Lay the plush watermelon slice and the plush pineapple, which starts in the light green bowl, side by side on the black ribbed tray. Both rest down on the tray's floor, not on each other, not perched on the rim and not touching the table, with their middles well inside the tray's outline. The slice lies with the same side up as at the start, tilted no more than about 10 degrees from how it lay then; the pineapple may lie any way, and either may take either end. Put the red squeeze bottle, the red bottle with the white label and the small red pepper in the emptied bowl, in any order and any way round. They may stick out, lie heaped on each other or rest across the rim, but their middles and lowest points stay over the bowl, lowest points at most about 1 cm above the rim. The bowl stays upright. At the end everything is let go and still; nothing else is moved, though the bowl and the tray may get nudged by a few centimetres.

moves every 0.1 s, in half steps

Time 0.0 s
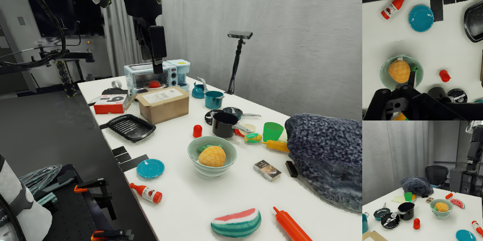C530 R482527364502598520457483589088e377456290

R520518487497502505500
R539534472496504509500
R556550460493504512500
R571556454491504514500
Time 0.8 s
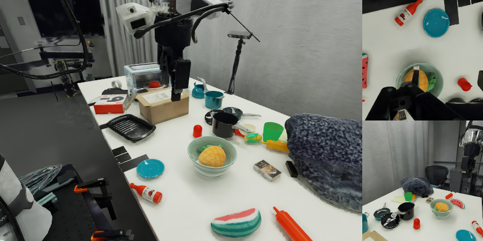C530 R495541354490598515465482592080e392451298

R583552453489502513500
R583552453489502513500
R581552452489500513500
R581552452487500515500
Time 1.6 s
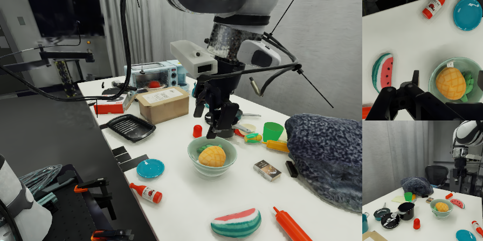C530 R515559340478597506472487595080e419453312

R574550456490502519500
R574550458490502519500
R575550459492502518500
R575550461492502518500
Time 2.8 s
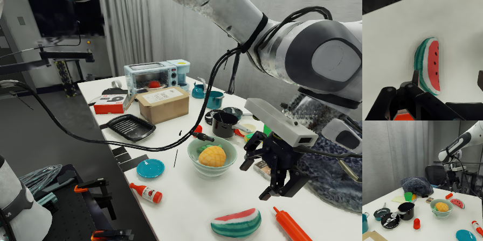C530 R541585319458590493480498598080e459478324

R548548476495502514500
R537540483497502511500
R528530489498502511500
R521522493500502508500
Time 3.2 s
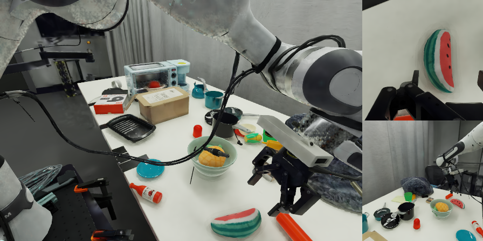C530 R545592315454588491481501598080e466487324

R516510496501500506500
R510508500
R504506501
R500508502503500503500
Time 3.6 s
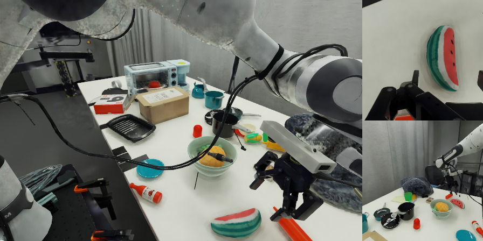C530 R547595314452587490481501598080e468490324

R498510500
R498514499503502503500
R500512500
R500506500
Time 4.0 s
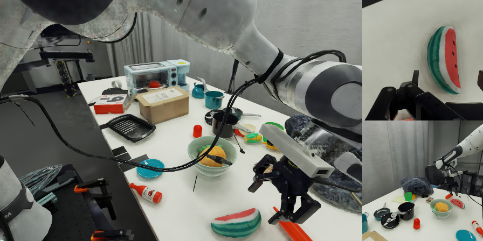C530 R546597314451587489482502598080e469492324

R502502501
R505498503
R505498505
R505498505
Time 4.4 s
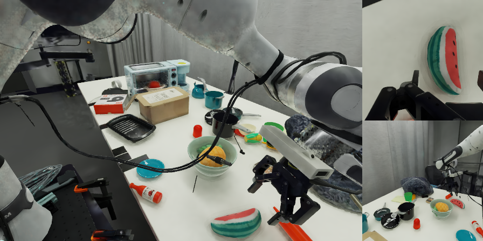C530 R546597314451587490482501598080e469492324

R505498503
R502498501
hold
hold
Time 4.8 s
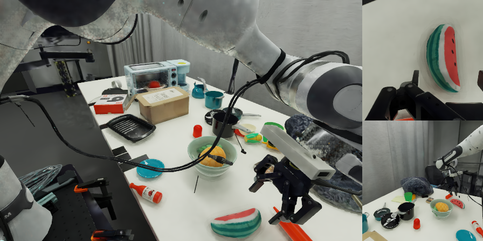C530 R547597314451587491483500598080e469492324

hold
hold
hold
hold
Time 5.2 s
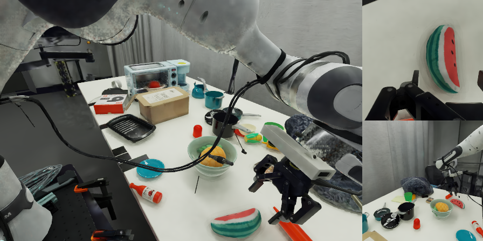C530 R546597314451587491482500598080e469492324

hold
R491526498500498500500
R481554498500496498500
R472570496
R466578496499494496500
R471558499501496496500
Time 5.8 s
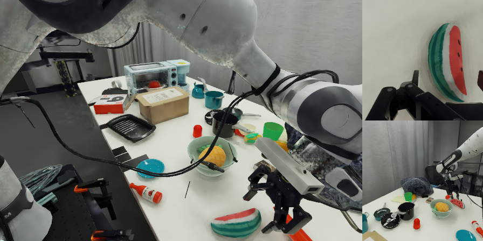C530 R543606313450586490481500598080e470494324

R476546502501496494500
R480536503500498492500
R482534504500498492500
R482528504501500494500
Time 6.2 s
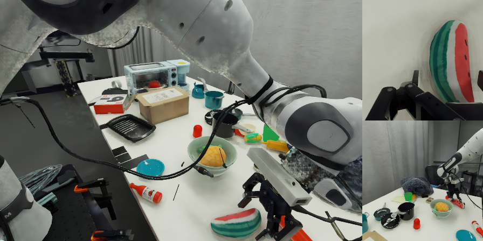C530 R542611312451587490480500598080e470494325

R483524506502500493500
R487520505502500493500
R484512504501498496500
R480506503500498498500
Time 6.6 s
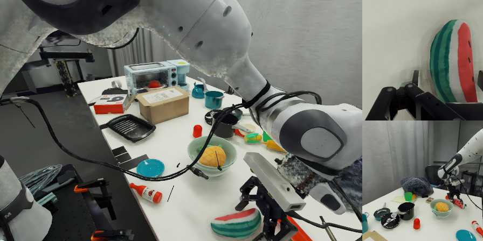C530 R540614312451587490480500598080e470494325

R482502504
R480500503500498500500
R478496503
R480496503500498500460
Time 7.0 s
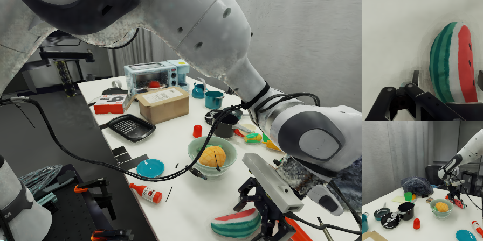C530 R539615312450586490480500598078e470494325

R482494502500498500460
R484494504500498498460
R484494504500498498460
R484494504500498498460
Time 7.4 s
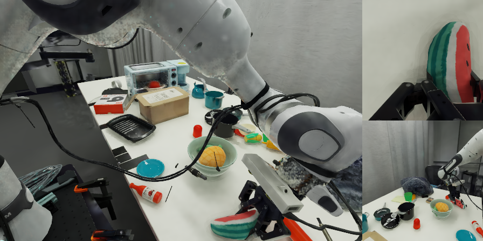C530 R539615312450586490480500598048e470494325

R484494504500498498460
R486494503500498498460
R490494500500498498460
R495496497
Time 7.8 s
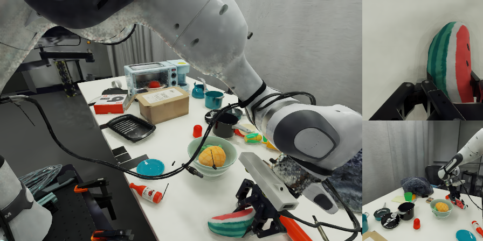C530 R537615313450586490480499598047e469492326

R499498496
R501500496
R503500495
R503502497
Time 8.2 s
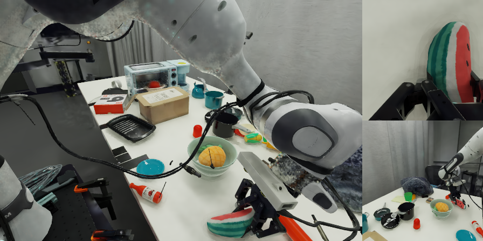C530 R536614313451586490479500598047e468491325

hold
hold
hold
hold
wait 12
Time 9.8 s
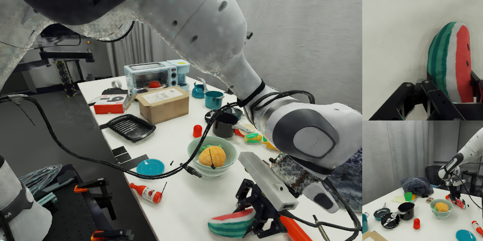C530 R537614312451587490479500598047e469491325

hold
R498486500
R498472500
R498446500
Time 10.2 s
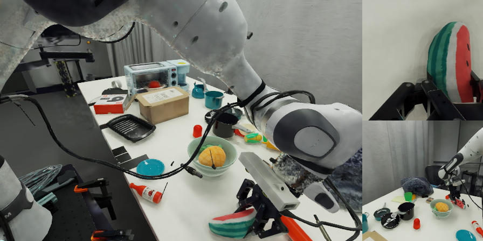C530 R538614312451587489478500598047e468491325

R492420502
R480384513
R468358522500504502490
R445358546
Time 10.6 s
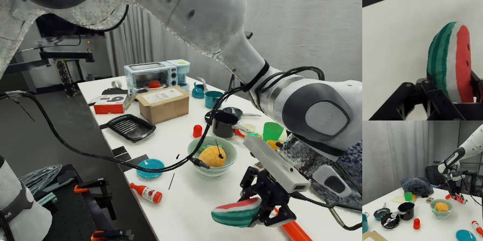C530 R538601314451587489478500598047e465486325

R424370568500506500490
R406406578
R395438579
R394462573
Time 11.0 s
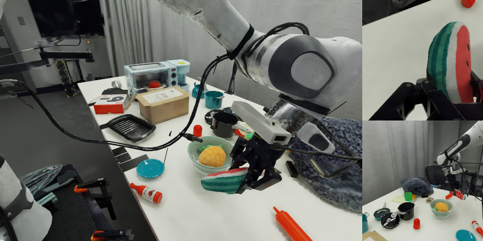C530 R531587325451587490480500598047e456476326

R397478568
R401488567
R407492568500504498490
R408494569
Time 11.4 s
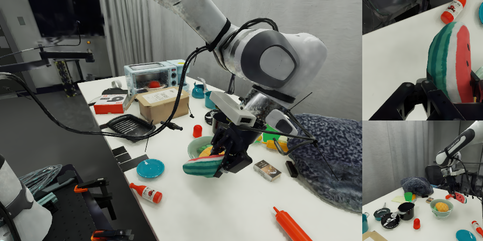C530 R519586336450586489480501598047e449470328

R408492571
R410492571503504497490
R410492571503506497490
R411492573503506497490
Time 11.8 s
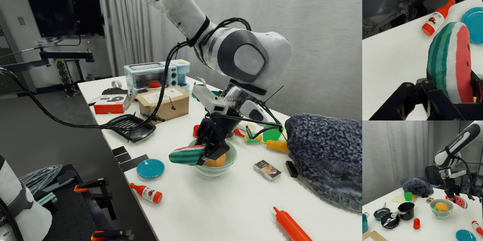C530 R510586346450586487480502598047e444466329

R411492575505508497490
R410492577505508497490
R410492577505508497490
R409492575506508499490
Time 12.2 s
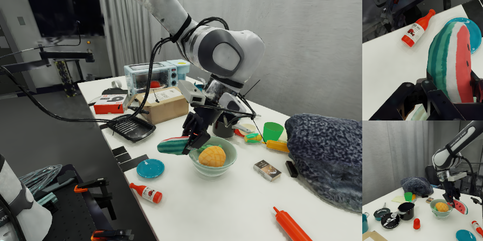C530 R500586357450586487480503598047e439463330

R409494575508508498490
R411494575508508498490
R413494574506508499490
R413492574506508499490
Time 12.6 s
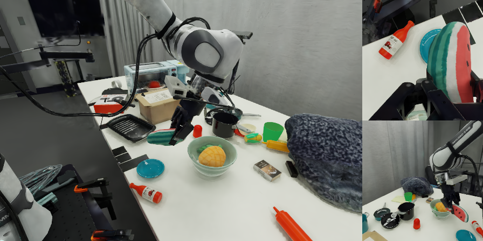C530 R491586367450586488481503598047e435462331

R411492575506508499490
R412494572506508499490
R412494570506508499490
R412494570506508499490
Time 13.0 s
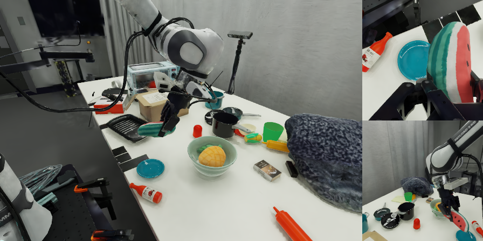C530 R480586380450586488481502598047e431460333

R414494570504510499490
R414494570504510499490
R414494570504508499490
R415494568504508499490
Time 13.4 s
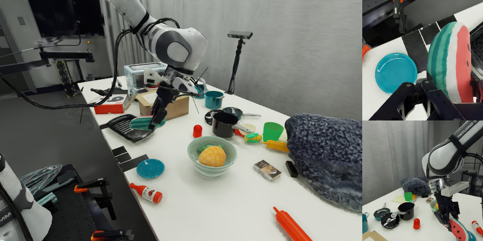C530 R470586391451586489482503598047e428460334

R415492568504508501490
R415492568504510501490
R419494565506510501490
R419494565504508499490
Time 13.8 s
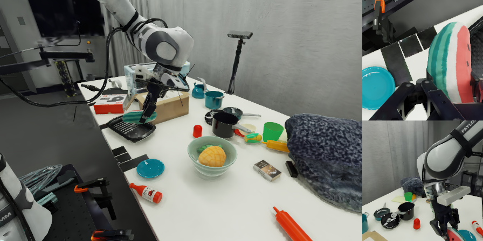C530 R460586402451586490483502598047e425459337

R419494565504508499490
R419496565504508501490
R419496567504508501490
R422498568502510501490
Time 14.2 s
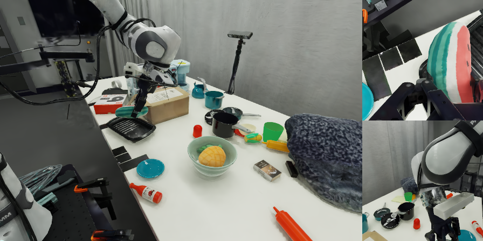C530 R449585412451587491483501599047e423459339

R424500570502510501490
R427510571502508501490
R428518575502508501490
R431526574501508504490
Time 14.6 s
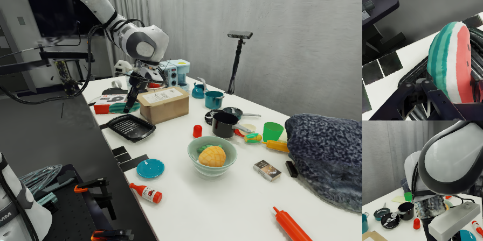C530 R440585421452587492484501599047e421460341

R438538566501508504490
R450544557501508504490
R460544547501508504490
R473532531501508504490
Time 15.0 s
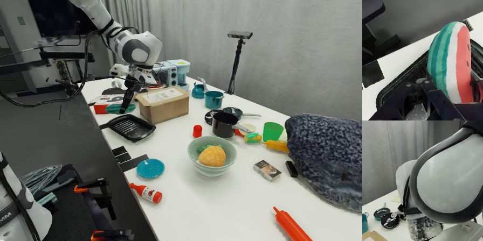C530 R432590429452587492485501599047e422463347

R481530523501508504490
R486528518500508502490
R485528514500508502490
R484526512500506502490
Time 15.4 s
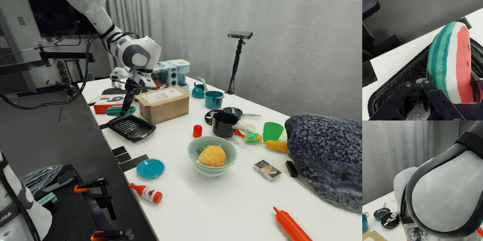C530 R431595432451587492486501599047e423465350

R484524512500506502490
R484522512501506504490
R484522512501506504490
R486522512501506504490
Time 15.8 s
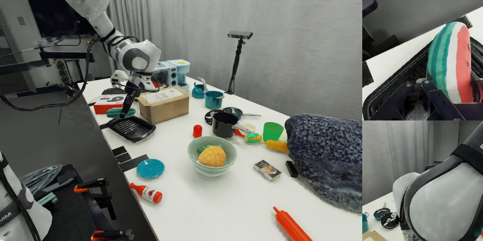C530 R430598432451587492486501599047e424466352

R488518509502506501490
R488512509502506501490
R487506507502506501490
R487502505500506502490
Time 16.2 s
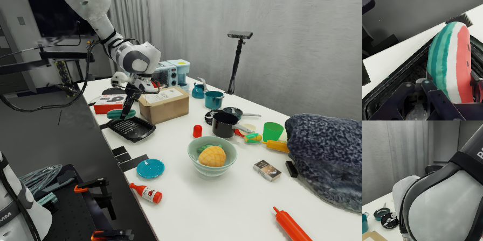C530 R430600433451587492486501599047e424467353

R489500505500506502490
R489502505500506502490
R490502502
R496502499
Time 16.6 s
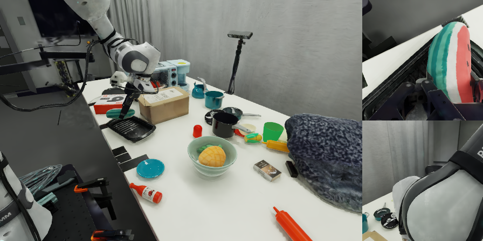C530 R429600434450587493488501599047e424467353

R499502494
R501502494
R501502494
R501500494
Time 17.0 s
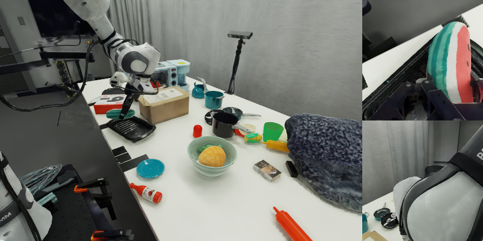C530 R429600434450587494489501599047e423467353

hold
hold
hold
hold
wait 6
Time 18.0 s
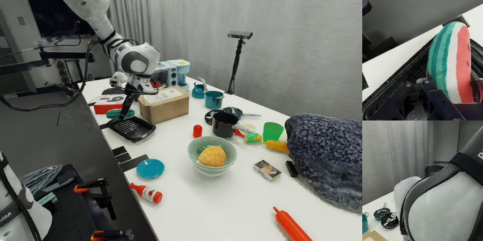C530 R429600433450587494489501599047e423467353

hold
hold
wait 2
R512526507502502500490
R520544514
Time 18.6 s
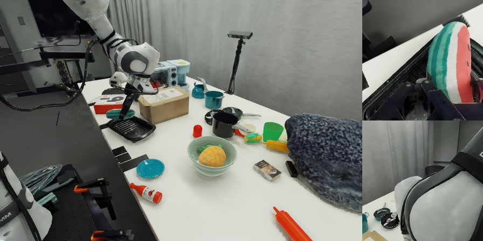C530 R429600433451587494489501599047e423467353

R524556515504504499490
R521564518
R516562517
R512556518
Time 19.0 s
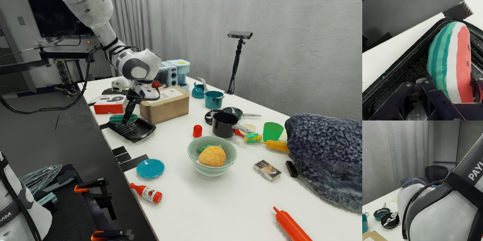C530 R431606434452588496491500600047e425469355

R511542520
R511534522503500503490
R512530524505502503490
R511524522
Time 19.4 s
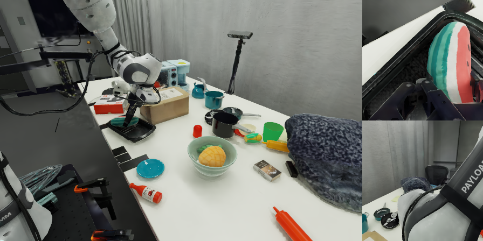C530 R432611434452588496492500600047e426471357

R505520513501498504490
R501516506499496504490
R501514506499496504490
R499512502497494505490
R496512499498494507490
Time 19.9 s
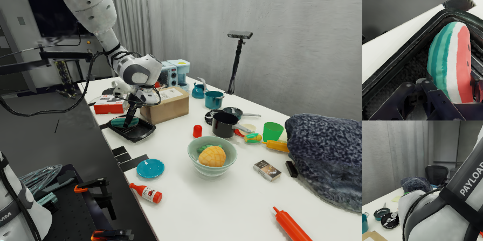C530 R432612434452588497492499600047e426472357

R496512499496494507525
R498510499496494507525
R498510500497494505525
R500510502497494505518
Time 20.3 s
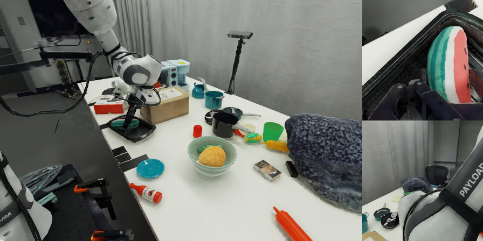C530 R432612434452588496491499600067e426472358

R500510502497494505509
R500510502497496505500
R503508503497496505500
R505508505
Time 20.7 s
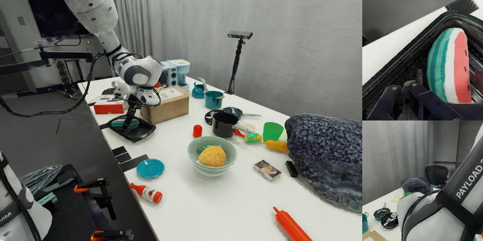C530 R431613434450587495490500599072e427473358

R505504503
R505502503
hold
hold
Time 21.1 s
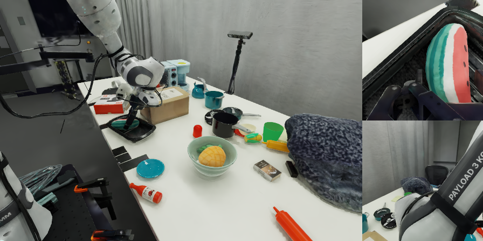C530 R432613434450586494489501599072e428474359

R496496499
R496498499
R497498497
hold
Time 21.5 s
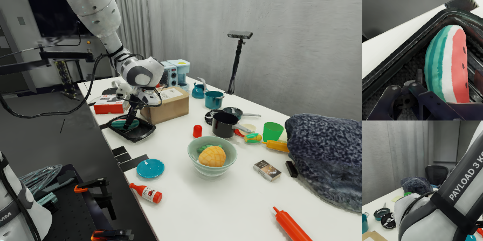C530 R432613435450586494488500599072e428474360

R499498496
hold
hold
hold
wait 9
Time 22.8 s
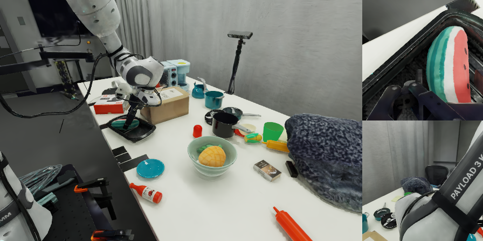C530 R432613434450586494489501599072e428474359

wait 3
R509490502
R515480505
R528456506
R538438505
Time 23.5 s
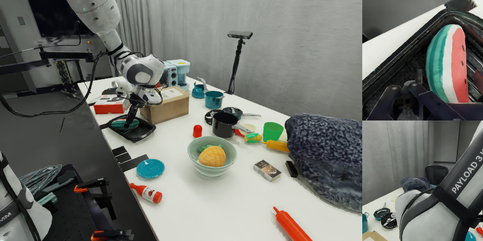C530 R434610434450587495489500599072e428472357

R554408503501494496508
R570388502504488493508
R583380493507482488506
R589378485507478486500
